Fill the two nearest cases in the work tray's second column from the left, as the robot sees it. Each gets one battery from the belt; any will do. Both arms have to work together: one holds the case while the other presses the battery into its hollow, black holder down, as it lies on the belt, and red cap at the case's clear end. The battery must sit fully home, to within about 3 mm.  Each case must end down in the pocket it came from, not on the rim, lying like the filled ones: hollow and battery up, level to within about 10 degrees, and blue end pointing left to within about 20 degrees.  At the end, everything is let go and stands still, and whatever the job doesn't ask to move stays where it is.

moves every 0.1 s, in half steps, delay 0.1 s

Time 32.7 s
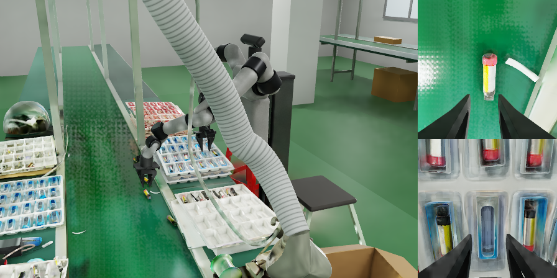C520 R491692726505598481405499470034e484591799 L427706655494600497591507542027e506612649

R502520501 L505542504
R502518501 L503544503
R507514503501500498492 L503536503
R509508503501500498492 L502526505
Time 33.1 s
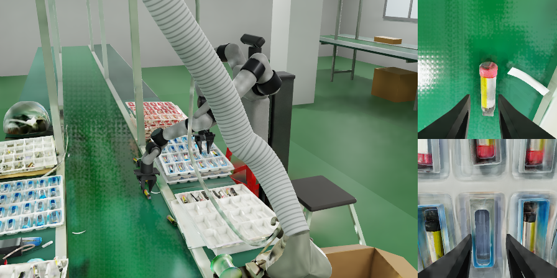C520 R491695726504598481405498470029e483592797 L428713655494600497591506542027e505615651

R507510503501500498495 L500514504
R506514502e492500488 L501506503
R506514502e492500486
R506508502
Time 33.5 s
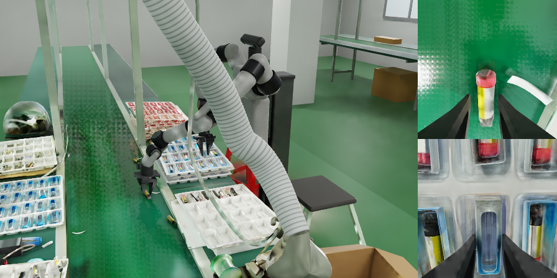C520 R491697726505598481405499470026e482593796 L427714656494600497591506542027e505616652

R502502501502498501474 L503504499500500500472
R503502503502498501474 L503504499500500500472
R503502503500498500477 L503502499500500500485
R503502503500500500477 L502502501500500500486
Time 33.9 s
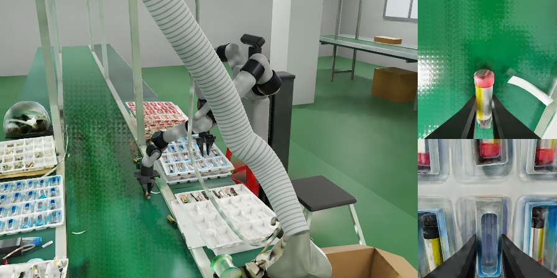C520 R491697725505598481405499470024e482593795 L427714656494600497591507542014e505616652

R505502504501500498477 L501502503500500500486
R505496504 L501494503
R503488503 L502486501
R501468503 L501462498
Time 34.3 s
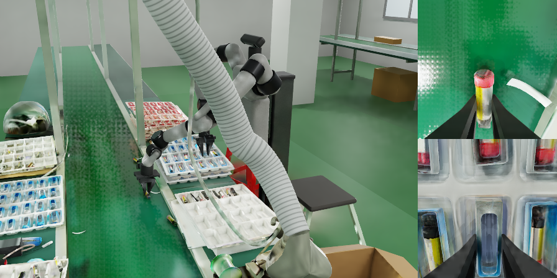C520 R491697725504598481405498470024e482591796 L427714658493600499591507541014e505615651

R500450500496500499490 L504442489
R492442488479500494490 L511420493504500501490
R483444477461502490490 L522412498508502501490
R468432467441504486490 L536396496513504500490
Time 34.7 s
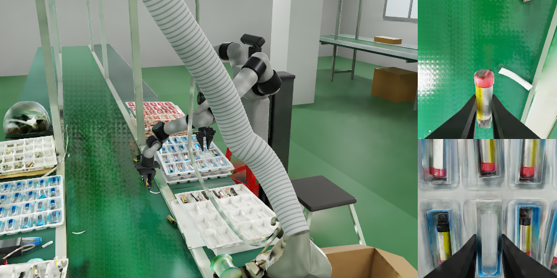C520 R491685720511591461405498469024e490583802 L430698661492600504592506539014e511607642

R464424459428504482490 L543382495515506501490e561438427
R453422459423504482490 L546370496516506502490e569436430
R453426459423504482490 L547370500516506502490
R467428456424502476490 L546370498516504502490
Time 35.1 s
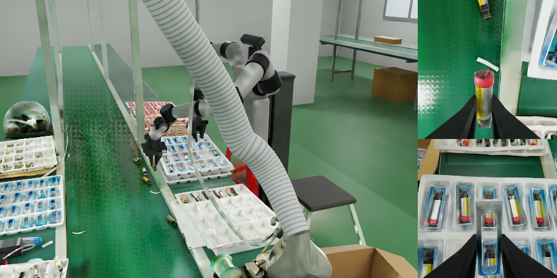C520 R483669711519560422404493472024e496582808 L438677663492598516594503534014e520596632

R468428454424502476490 L542366503518506504490
R468426449421502477490 L543366505518508504490
R473424445419498476490 L547370507518508503490
R473426445419498478490 L544370508518508503490e567458476
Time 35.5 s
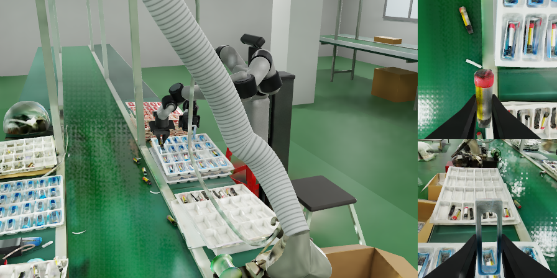C520 R475653701523506403403494477024e490596806 L447652666491595529596500529014e533584625

R473426445419500478490e474642467 L543368510518508504490e565464480
R476426444419498476490e486654456 L546374513520506503490
R475426448417498476490 L553382513520508499490
R475428448417500477490 L547382511518508503490
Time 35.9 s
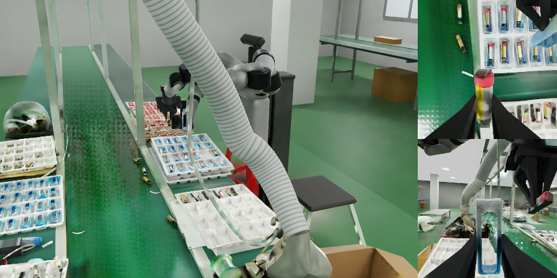C520 R468637691519450416402496480024e486622796 L456627670491590543597498523014e544575622

R471420446416500479490 L538378512515508506490
R473424452422500480490 L532420512512506502490e531482497
R475434459430500482490e548618383 L523452513508504501490e517496496
R485456473453500489490e541580413 L515494516505502498490
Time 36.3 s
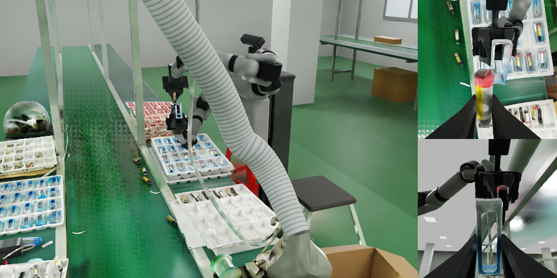C520 R462622682510412453402498482024e490645779 L460607673488585551598503518014e551570622

R491476484471500491490 L508516512502500494490
R498494495489500496490 L504516508
R496500500 L500512506
L500508504
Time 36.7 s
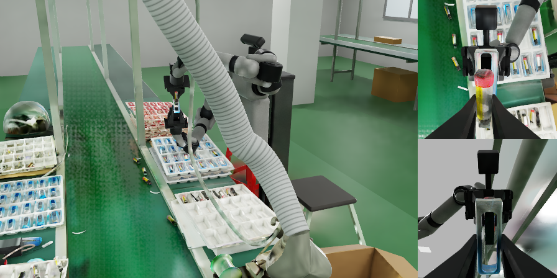C520 R461619680506407465402500482024e494654769 L461610674490585552598501518014e551571621

L501504503
L502504501
hold
hold
hold
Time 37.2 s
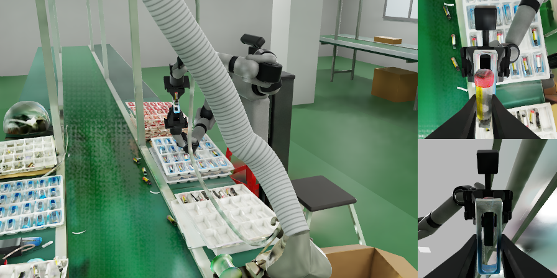C520 R461619680506407465402500482024e494654769 L461610675491585552598500518014e551571621

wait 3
L499500502
L498504506501500503490
L497508507
L498514510
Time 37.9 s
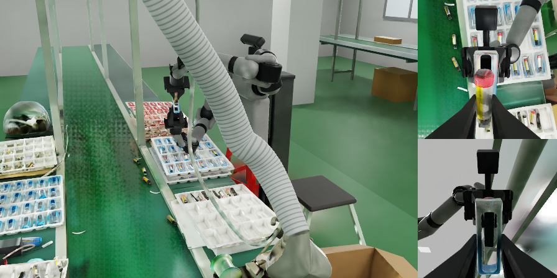C520 R461619680506407465402500482024e494654769 L461611675490585552598501518014e551572621

L498518510
L500520513
L498518510
L498512506
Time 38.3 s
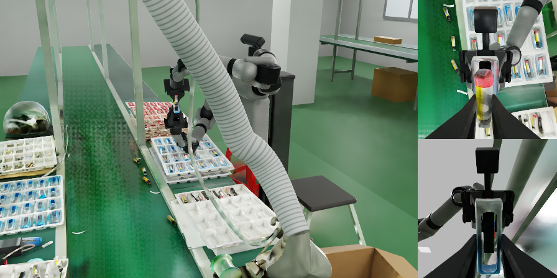C520 R461619680506407465402500482024e494654769 L461615678490584553598501518014e550573621

L499508504
hold
hold
hold
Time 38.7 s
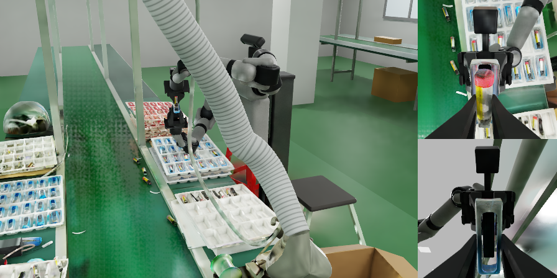C520 R461619680506407465402500482024e494654769 L461615678490584553598501518014e549573621

hold
L498500499500500500514
L500500500500500500506
L500500500500500500505
hold
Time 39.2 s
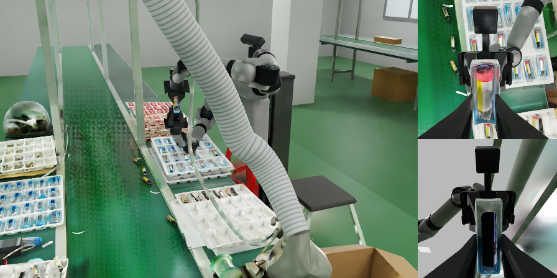C520 R461619680506407465402500482024e494654769 L461615678490585553598501517021e549574621

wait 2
L501496496
L502492494
L503486493
L504482489
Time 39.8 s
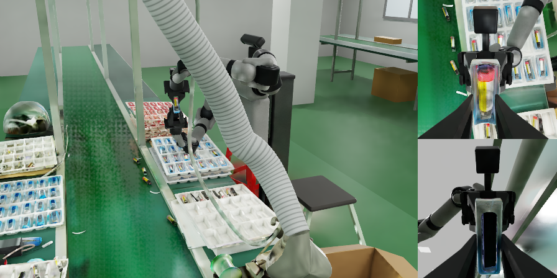C520 R461619680506407465402500482024e494654769 L461615678490585552598500518021e549573621

L503484491
L500486494
L501492498500502500479
L501494503500502500479
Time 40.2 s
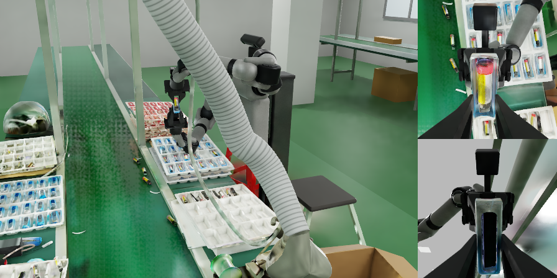C520 R461619680506407465402500482024e494654769 L461614677491585552598500518009e550573621

L499502508500502500491
L498512510
L497518514
L497522514
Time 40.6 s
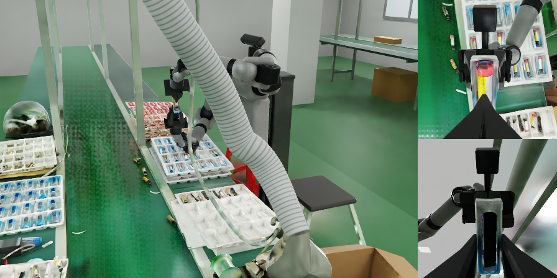C520 R461619680506407465402500482024e494654769 L461615678490585552598501518000e549573621

L499522515
L500518513
L504516512
L505512510
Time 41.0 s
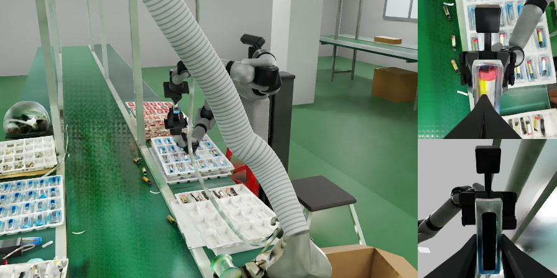C520 R460619680506407465402501483024e494654769 L460617679489585552598501518000e548574621

L506506507
L504506506
L507492498
L508478490
L508482484515502501500
L503490480528500506500
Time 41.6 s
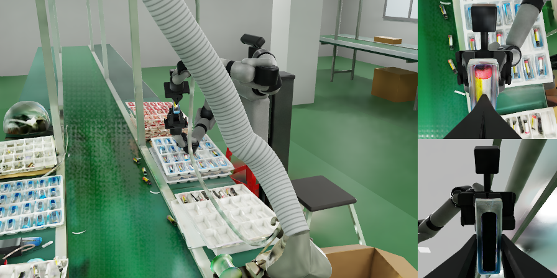C520 R461619680506407465402501482024e494654769 L461614678490582557599501516000e551576620

L503512469547496507540
L504524465559498507540
L506526462559496507533
L504522465553496507513
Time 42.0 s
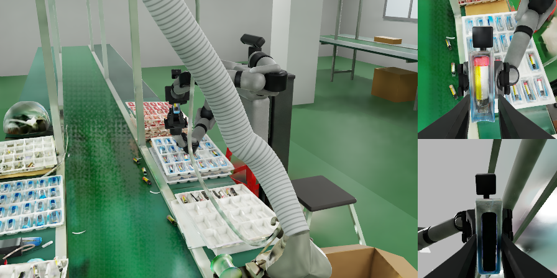C520 R461619680506407465402501482024e494654769 L462618673486554583599501516038e558581617

L500516487532498506500e512538490
L499514504515498501500e501530492
L498512523
L497512526
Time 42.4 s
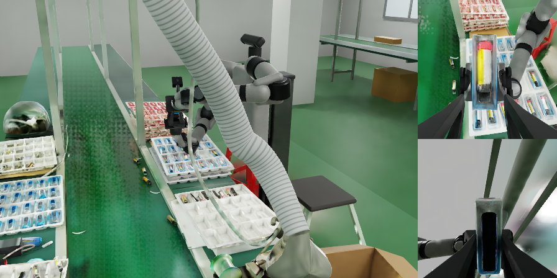C520 R461619680506407465402501482024e494654769 L462620673484545588598501518039e559586616

L497508520
L499504515
L499506504
L500504504
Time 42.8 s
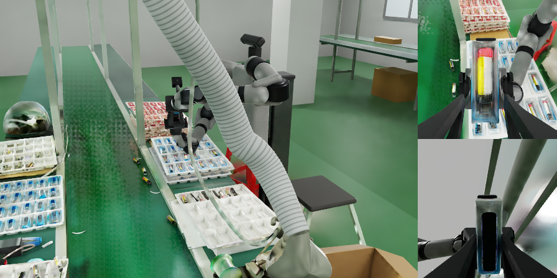C520 R461619680506407465402501482024e494654769 L461620675484544588598501518039e559587616

L501504503
L501504503
L501504503
hold
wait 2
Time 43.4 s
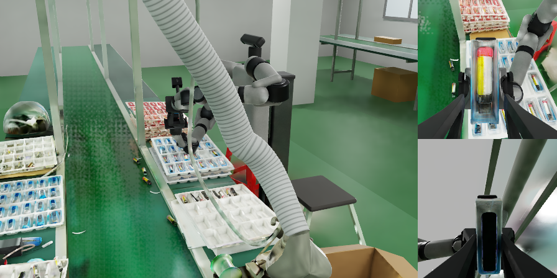C520 R461619680506407465402501482024e494654769 L461621676484544588598501518039e558587616

L500500500500500500460
L500500500500500500460
L500500500500500500474
L500500500500500500475
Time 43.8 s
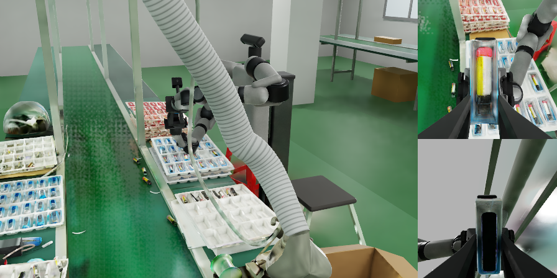C520 R460619680506407465402501483024e494654769 L461621676484544588598501518025e558587616

L500500500500500500475
L500500500500500500475
R500500500500500500514
R500500500500500500512
R501500498500500500511
hold
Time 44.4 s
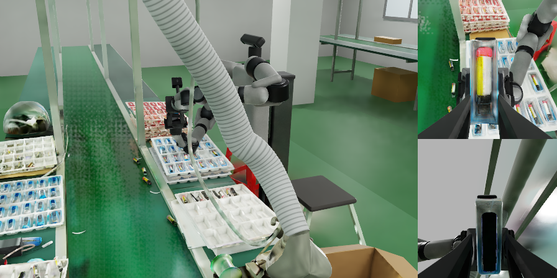C520 R460619680506407465402501483034e494654769 L461621676484544588598501518025e558587616

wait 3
R499504502 L501496498
R499506502 L499492497
R500514506502500501500 L500486494
R498520510504500501500 L501478492
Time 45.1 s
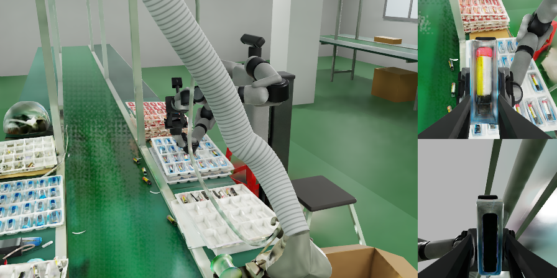C520 R461619680507407465402499482034e494652773 L461620676484544588598500518025e558587616

R497534526525500503500 L502480494
R496544539543500505500 L500488494
R499556559567500510500 L500504504498500499490
R502558569578500514500 L501516513494500500490
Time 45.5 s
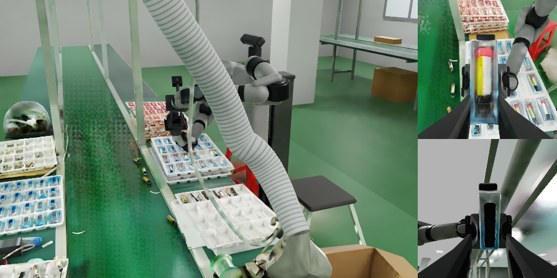C520 R461626686510418443402501482034e492642785 L462620675484545588598500518025e558587616

R498566578587500518500 L509548540486498497490
R495566581588502516500e509338614 L514576565482496496490
R496560584586502515500e525340593 L525592582479496494490
R498564585586502515500 L529596583476496495490
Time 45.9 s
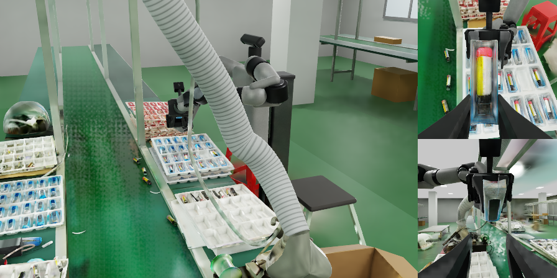C520 R462639701517466408402502481034e491613806 L464634686483556581598500521025e556590616

R495564588586502515500 L539600585476496495490
R498562587585500517500 L544600587477496493490
R498560587584500516500 L551598585477496493490
R498556587584502516500 L555596587476498495490
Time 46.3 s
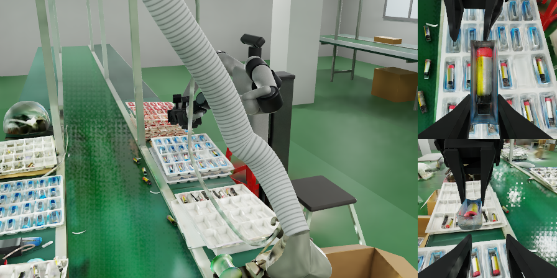C520 R462653717519526405402502481034e498587814 L473656702483571568597499525025e549600618

R497554582582502516500 L565596588476498495490
R496552580577502516500 L572594589478496496490
R498538563560500512500 L567582578482498496490e442568540
R500528547544500508500 L560572569484498496490e447566544
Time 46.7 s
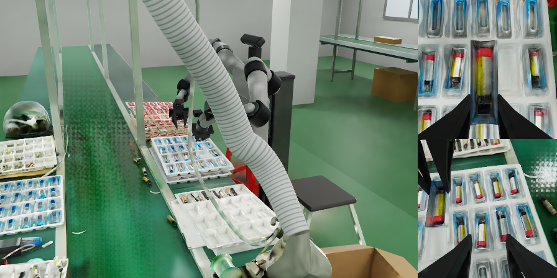C520 R462664732513572432401502483034e505574814 L488675719485582555596499528025e540613623

R501516526524500505500 L531556537488498498490
R501504509507500503500 L519540529
L507530509
L499526502
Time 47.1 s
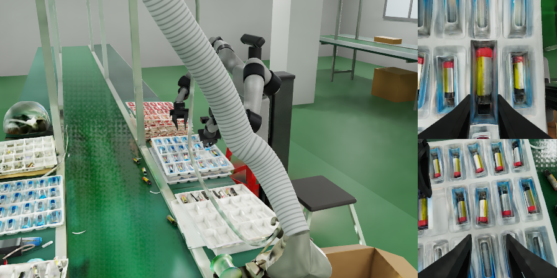C520 R462666735512579440401502483034e507572814 L493686723486585550596499529025e535621628

L495510502e489490502
L497504501e487484501
hold
L493496502
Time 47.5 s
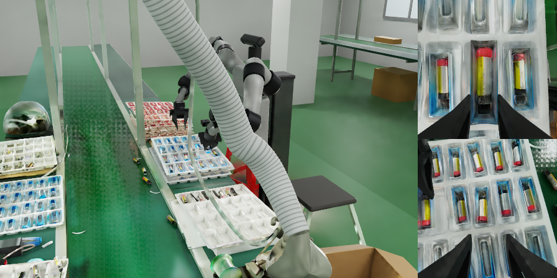C520 R462666735512579440401502483034e507572814 L493687723485585550596500529025e534620628

hold
hold
hold
hold
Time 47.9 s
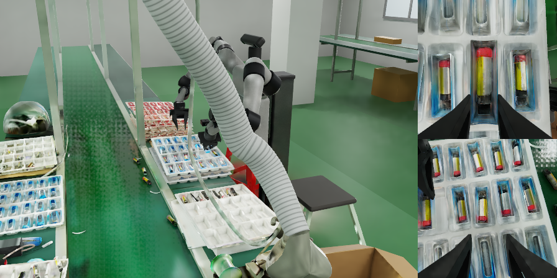C520 R462666735512579440401502484034e507572814 L493687724485585550596499529025e534620628

L500502500
hold
L500510500
L500518500
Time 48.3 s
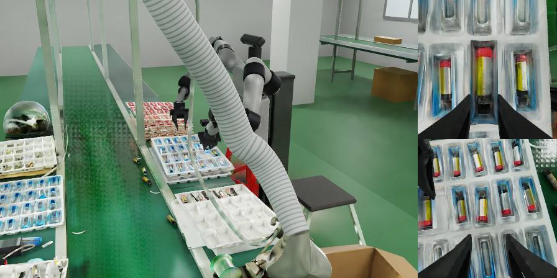C520 R462666735512579440401502484034e507572814 L492688723485585551596500529025e534620628

L502528501
L503532503e491504507
L505534504e491504507
L502530501
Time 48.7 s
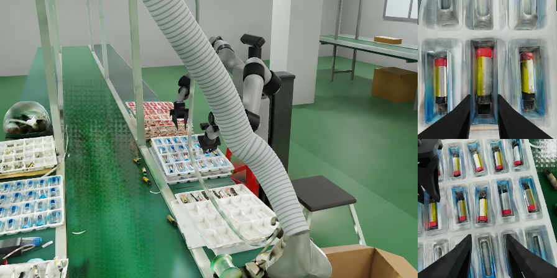C520 R462666735512579440401502484034e507572814 L493693724485585551596499529025e533621629

L498518499
L502512501
L505506504
L505504504
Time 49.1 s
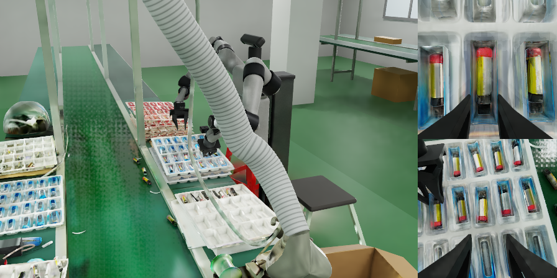C520 R462666735512579440401502484034e507572814 L492696723485585550596499529025e533622629

L504502501
hold
hold
hold
hold
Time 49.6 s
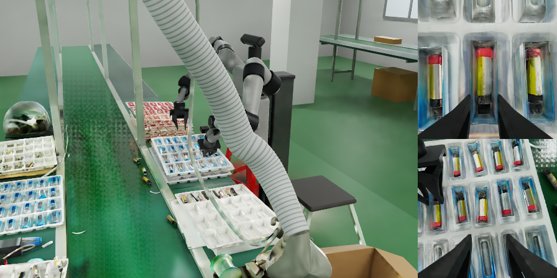C520 R462666735512579440401502484034e507572814 L492696723485585550596500529025e533622630

hold
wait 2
L502500501498500499514
L502500501498500499508
L502500501498500499507
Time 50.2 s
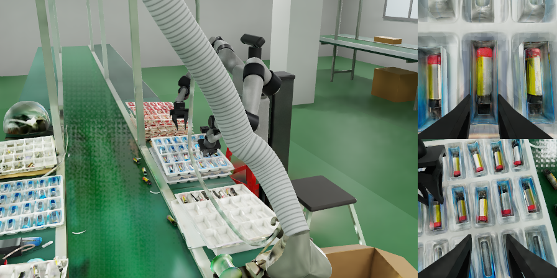C520 R462666735512579440401502484034e507572814 L493696724485585550596500529032e533622630

hold
hold
hold
L498494499
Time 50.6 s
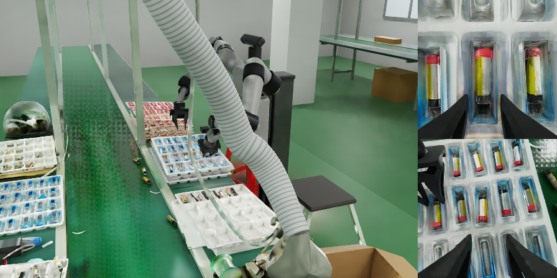C520 R462666735512579440401502484034e507572814 L493696723485585550596500529032e532622630

L500486500
L499456502
L496434499
L491424497
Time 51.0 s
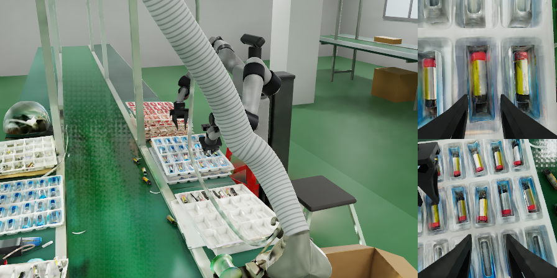C520 R462666735512579440401502484034e507572814 L495689725487585551596498528032e532620629

L489430489
L495452492499498502528
L494474493499500502528
L495492492498498499518e493476497
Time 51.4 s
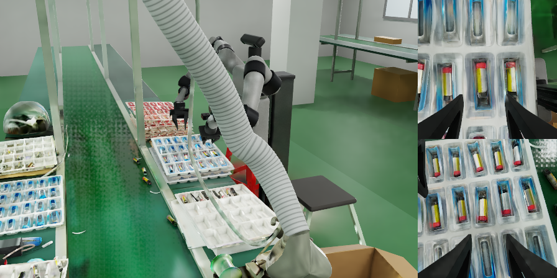C520 R462666735512579440401502484034e507572814 L494679725486585551596499528056e532616628

L494496493e493480497
L491498495
hold
hold
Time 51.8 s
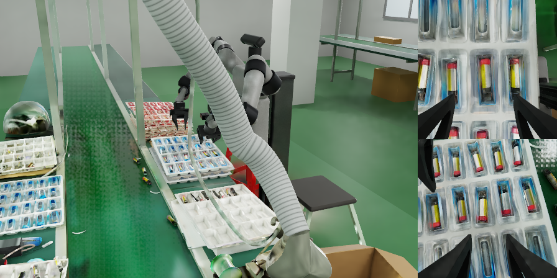C520 R462666735512579440401502484034e507572814 L493679724485586550596500529058e531614627

hold
hold
hold
hold
hold
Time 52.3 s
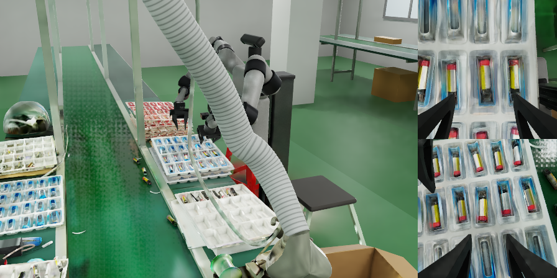C520 R462666735512579440401502484034e507572814 L493678724485585550596499529058e531614627

hold
hold
hold
hold
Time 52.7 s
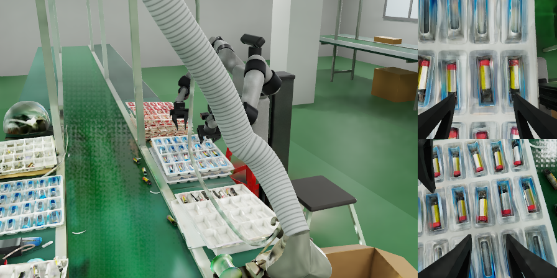C520 R462666735512579440401502484034e507572814 L493678724485585550596499529058e531614627

hold
hold
hold
hold
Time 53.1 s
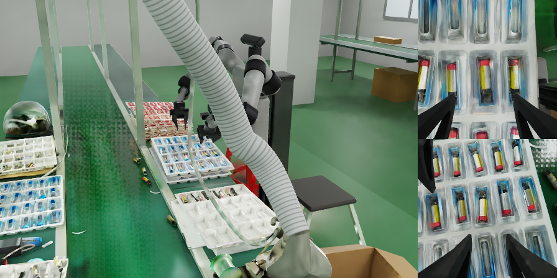C520 R462666735512579440401502484034e507572814 L493678724485585550596499529058e531614627

done
